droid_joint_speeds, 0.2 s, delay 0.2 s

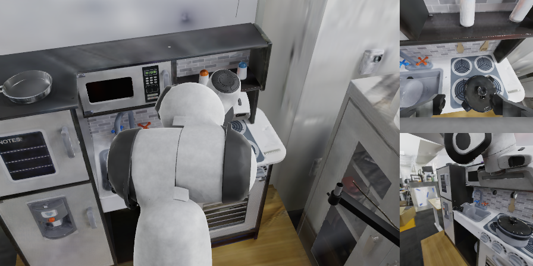R joints -25 20 -6 -114 25 160 8, 583 -364 198, 45 -14 -88, -28 -96 1, 65. Camera -194 58 991, 65 -32 -69, -42 -91 2

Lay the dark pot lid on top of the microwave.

[-0.21, 0.17, 0.14, 0.09, 0.17, 0.08, -0.24, 0.16]
